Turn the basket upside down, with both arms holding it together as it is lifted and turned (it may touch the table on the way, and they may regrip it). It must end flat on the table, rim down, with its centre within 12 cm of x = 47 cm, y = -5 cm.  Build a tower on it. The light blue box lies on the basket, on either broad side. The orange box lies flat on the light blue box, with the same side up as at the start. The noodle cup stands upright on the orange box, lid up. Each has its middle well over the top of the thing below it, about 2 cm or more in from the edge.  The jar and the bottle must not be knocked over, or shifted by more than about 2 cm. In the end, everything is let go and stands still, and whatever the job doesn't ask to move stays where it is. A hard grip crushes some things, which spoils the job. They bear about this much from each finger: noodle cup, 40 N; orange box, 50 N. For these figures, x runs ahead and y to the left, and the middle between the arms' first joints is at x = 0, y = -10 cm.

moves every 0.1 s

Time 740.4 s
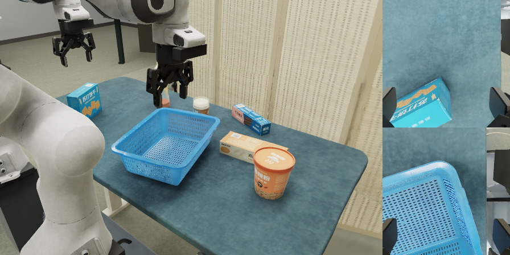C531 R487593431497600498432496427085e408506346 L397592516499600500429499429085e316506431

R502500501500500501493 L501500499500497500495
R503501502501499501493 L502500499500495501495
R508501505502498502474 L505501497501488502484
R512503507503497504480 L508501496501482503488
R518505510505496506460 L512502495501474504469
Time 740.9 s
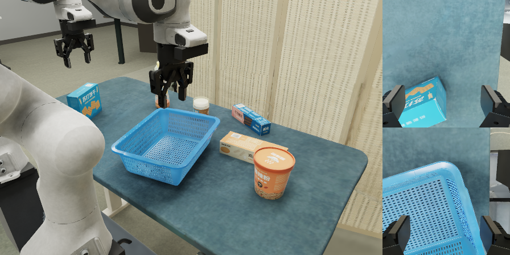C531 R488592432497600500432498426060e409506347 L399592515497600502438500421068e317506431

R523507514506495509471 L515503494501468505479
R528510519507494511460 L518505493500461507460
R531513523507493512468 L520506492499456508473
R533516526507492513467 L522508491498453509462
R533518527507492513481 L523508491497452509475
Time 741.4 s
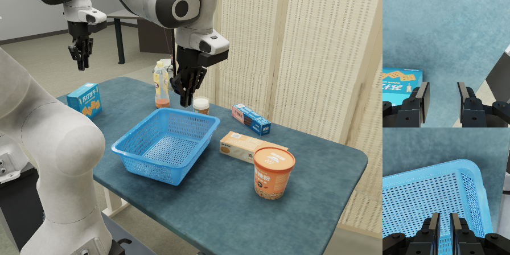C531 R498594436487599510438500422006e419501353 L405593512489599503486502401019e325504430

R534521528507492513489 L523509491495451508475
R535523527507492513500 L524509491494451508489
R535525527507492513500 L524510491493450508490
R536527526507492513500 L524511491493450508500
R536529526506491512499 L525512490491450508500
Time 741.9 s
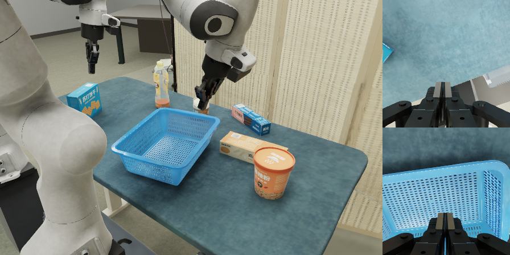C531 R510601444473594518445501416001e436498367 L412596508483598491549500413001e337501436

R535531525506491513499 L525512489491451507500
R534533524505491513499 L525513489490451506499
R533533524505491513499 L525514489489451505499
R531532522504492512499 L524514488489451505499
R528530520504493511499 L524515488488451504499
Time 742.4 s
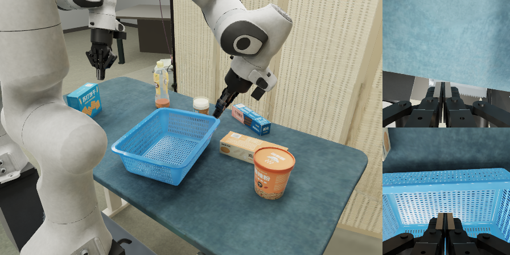C531 R521612451459589523453501412001e452501385 L421600504490596472592498460001e344499444

R524526516503494510499 L525516489488451503499
R521522513503495509499 L526518490489451501499
R515514508503496507499 L525521490490450500499
R509507505502497505499 L523524489490450500499
R504503503502498504499 L520526488491450499499
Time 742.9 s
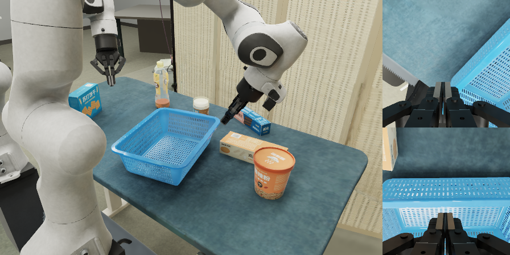C531 R527618454453585522457500410001e461506395 L430604500510591461598497517001e347498447

R501500502502499503499 L518527489491451499499
R500500501502499503499 L516526489492452498499
R500500501502499503499 L514525489493452498499
L511522489495457498499
R502502500 L508518489497461498499
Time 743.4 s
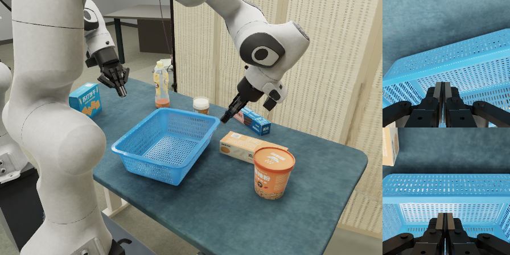C531 R526617455451584523458500409001e462506395 L441614497540585466567499575001e347499445

R502503500 L505514489498468499499
R501503500 L503511490498472499499
L500507493499482499499
L497504495500489500499
L496501497500494500499
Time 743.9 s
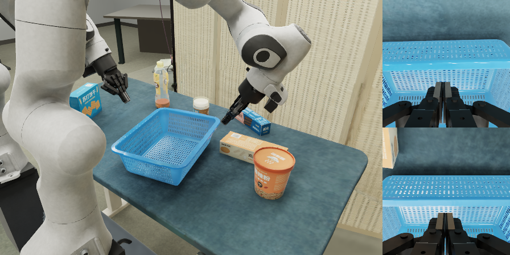C531 R527619455450584523458500409001e463507396 L443618495549584475545500589001e346499441

L496500498500496500499
L496500497
L496500497
L496500496
L496500496
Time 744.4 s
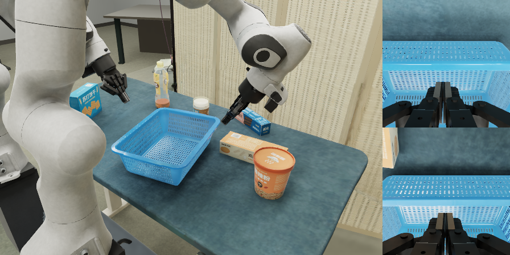C531 R527619455450584523458500409001e463507396 L442618495549584477542500591001e345499440

L498500497
hold
hold
hold
hold
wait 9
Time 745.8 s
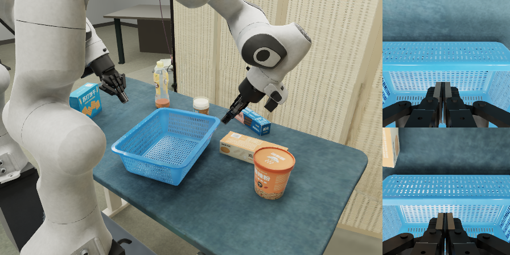C531 R527618455450584523458500409001e463507396 L442618494550584477542500591001e344500439

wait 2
R499505500 L500505501
R499510500 L499510501
R498524502499499499499 L499524500500500501499
R498537504499499498499 L500536499501500502499
R496549507498499496499 L504547496501501503499
R494557509498499495499 L508552492501502504499
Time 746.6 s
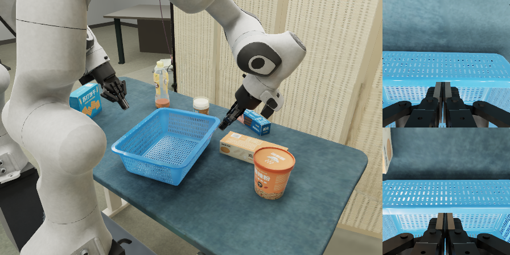C531 R525625455451584522458499409001e463508398 L441627495549585480539499592001e349499446

R494551509498499495499 L510544492501503504499
R491549510499499496499 L518541492500503502499
R489547511500499497499 L525539493
R491539510 L524532494
R489540510 L526534493
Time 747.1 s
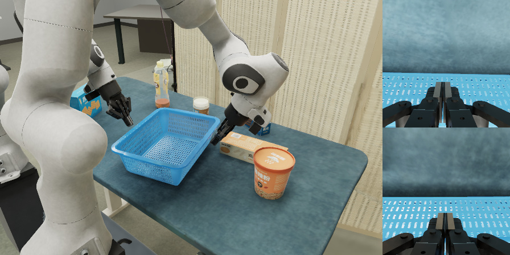C531 R519640457453586521458499409001e465510403 L445642492545587480540500592001e360500464

R488542511 L528535492
R488538512 L528530493
R487534512 L528526492
R490525510 L526516494
R492518509 L524507496
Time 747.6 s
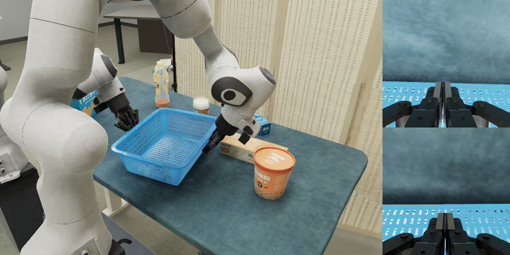C531 R512650460453586520459499409001e466513407 L451652488544587479541502591001e370506478

R494511508501499499499 L521500497
R495507508 L519495497501502497499
R494506508501500500499 L518492496500502497499
R492504508 L518491496500501497499
R486503510501499501499 L521489494499501496499
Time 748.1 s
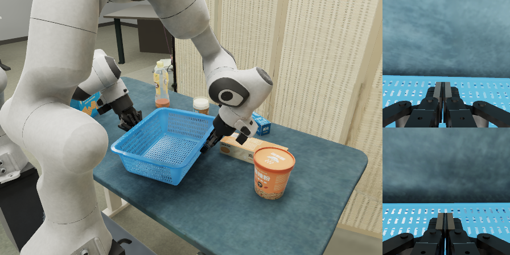C531 R511650461452586520459499409001e466513407 L454652487545587478541502591001e372507480

R481501512501499502499 L526486491499502495499
R476497514501499504499 L531480489498502494499
R472492516502499505499 L535474486497502493499
R470481516503499508499 L536463486496502490499
R469470517504498511499 L537451485494502487499
R468464516505498514499 L536444484493502485499
R467462516505498516499 L533441484492502484499
R467473516504498513499 L530449483494503486499
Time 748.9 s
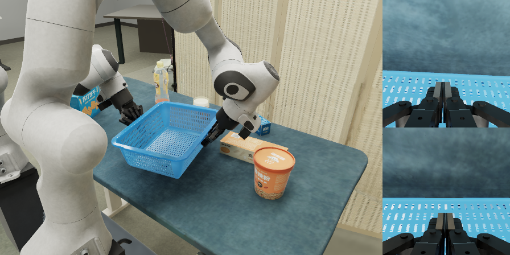C531 R512642462448582524458500409001e465511404 L456645488551583476540502591001e368504476

R466483515502498511499 L527459483496503489499
R466490515501497510499 L526468482496503491499
R466494514501498509499 L527473481495503492499
R468496514500498509499 L529474481495503492499
R468496514500498508499 L530474482495503492499
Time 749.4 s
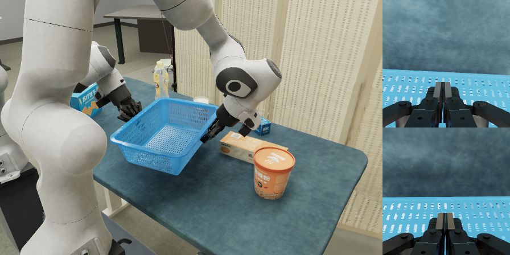C531 R511640462447581525458501409001e465510403 L456643488552582476540501591001e365502471

R468496514500498508499 L530474482495503492499
R468496514500498508499 L530474482495503492499
R468482515502498511499 L528460483494503489499
R467469516504498515499 L527446484493503485499
R465451518507498518499 L524429487493504481499
R466458517507498516499 L525433487495504482499
R464452518508498516499 L522425488496504481499
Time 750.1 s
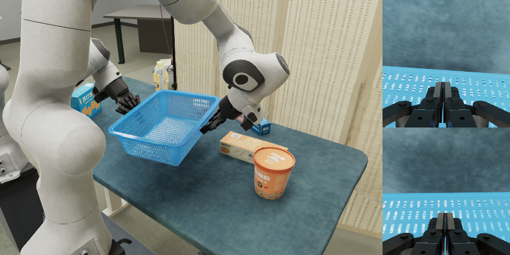C531 R511630463441575530458502409001e464509400 L456634489559576473540501592001e360500464

R461447520511497517499 L516420489498505478499
R458439523514496519499 L512414491498506475499
R460453521511496516499 L514427489499506479499
R459452523513495515499 L510425490500507477499
R458450525515494515499 L506424492501508476499
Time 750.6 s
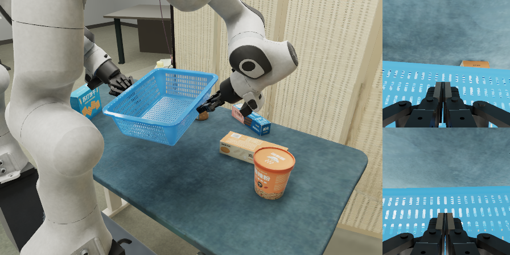C531 R507612466433562540456510411001e462506394 L453616493572564473540493591001e348499447

R453445530519493516499 L501422498503509473499
R450441533522493515499 L496419502505510471499
R448445535525492513499 L493424504508511470499
R446450536526492510499 L490430504511512470499
R446458535526491508499 L489439504512514472499
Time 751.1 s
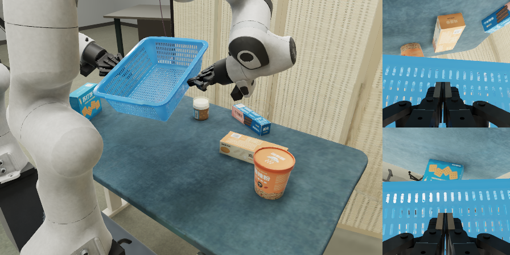C531 R499592476425541552458531415001e459504391 L446596504587543475539471587001e339500439

R445464533526491507499 L488447503513515473499
R446471531526490507499 L488455502513516474499
R446476530526490507499 L488462501514517475499
R449481529526489506499 L490470501513519475499
R451486529525488506499 L492477501513520476499
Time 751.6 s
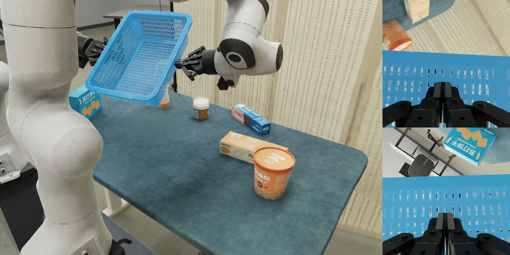C531 R489581485420520557462557427001e458504392 L436583513594521472535444576001e338499442

R454490529525487505499 L496481504513521477499
R457493530525487505499 L499483506513522477499
R459496531525486504499 L501484506513523478499
R462496532525485503499 L501485505513524478499
R464497533524484501499 L502486503514524478499
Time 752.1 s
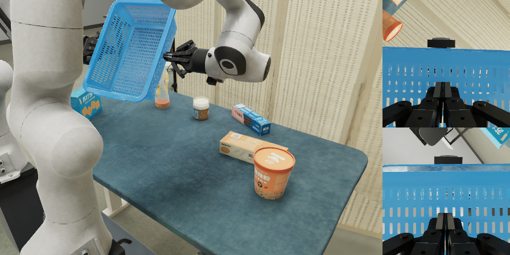C531 R480577490415504552468575442001e461506396 L430580521592505461529426560001e342498460

R465498534524484500499 L501486501515524479499
R467499533524484498499 L502488499516524479499
R468501532524485498499 L501488497517524480499
R470502531524485497499 L502489495517524480499
R471503529524485496499 L502489493517524481499
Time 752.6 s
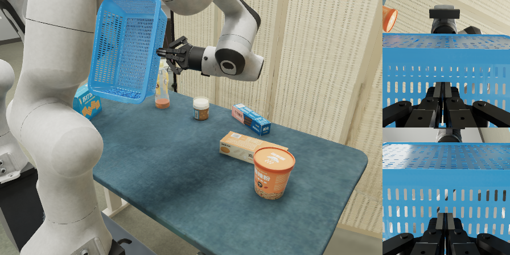C531 R474574497408494538480592466001e466511403 L426578529582495443519409536001e347501481

R473505527524484494499 L502490491518524482499
R474505524523484492499 L502492490519524483499
R475505520523483491499 L504493488520523483499
R476505516522482490499 L507494488520522484499
R479505512522482489499 L510494487520522485499
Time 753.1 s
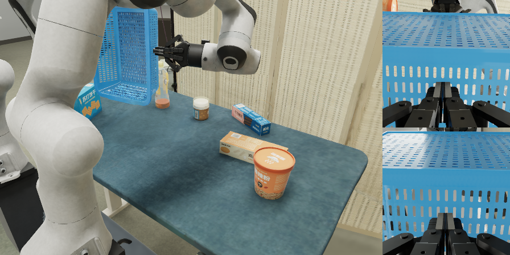C531 R471574500404495526492599489001e469515409 L424577532571496429507401512001e349505491

R481505511522483488499 L511494483520523485499
R482507512522484487499 L511495481521523486499
R483509512521484487499 L511497481521522486499
R482512512521485486499 L511500480522521487499
R481514513521485486499 L511502480522521487499
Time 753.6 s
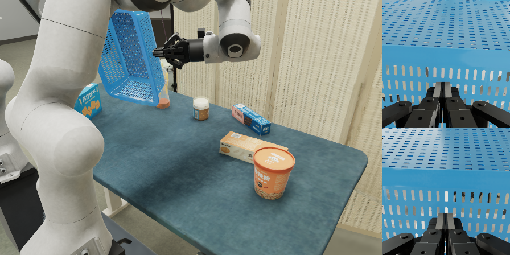C531 R470576498401509511511598518001e469517411 L423579532555509417489402482001e352508495

R481517514521486485499 L511505480522520488499
R481520515521487485499 L512508482523518489499
R481521516520489483499 L513510482524517489499
R479521515520490483499 L513510481524516489499
R478521514520491482499 L512511479524515490499
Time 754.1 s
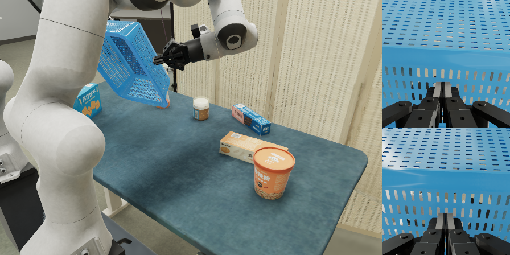C531 R470582497403526504525588541001e468516412 L423585531545526414473412460001e354508495

R476520512520491481499 L512510477525514490499
R473523509520492480499 L511512476525513491499
R471525507519492480499 L511514473526512491499
R469529505519492480499 L510518470525511491499
R468531504518492480499 L509520468525510492499
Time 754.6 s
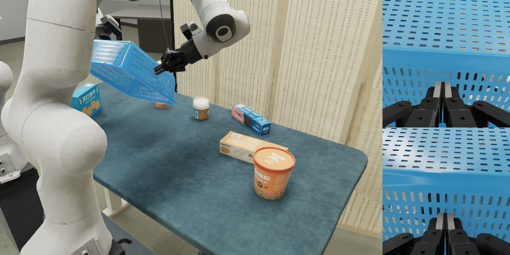C531 R471593498414552505543564564001e461511408 L423596532538551423458436436001e354505488

R467533503517493480499 L509522466525510493499
R466534503516493480499 L509523465525510493499
R466534503516493479499 L509523464525509494499
R465534503515493478499 L509522464525509494499
R465535502514493478499 L509524463525508495499
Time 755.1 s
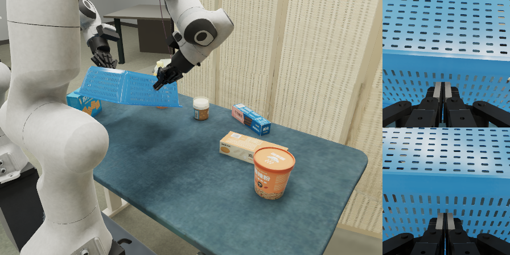C531 R470606497430571512553539575001e453505402 L422609531537571440450461423001e352501479

R464536502513493477499 L509526463526508496499
R464539502512493477499 L509530463525507498499
R464541502511494476499 L510532464525507499499
R465540503509494476499 L511530465524506500499
R466538504508495476499 L513527465524505500499
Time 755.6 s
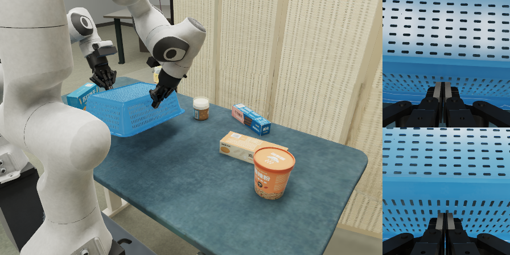C531 R468625494459588522559507581001e445502396 L420628529534589471445493417001e350499468

R468536506506495477499 L515526467521504501499
R469534509504496479499 L516525468519504502499
R470521511502496486499 L517514470511504501499
R472520515499497491499 L519513473506504502499
R474519519498497494499 L521512478503504503499
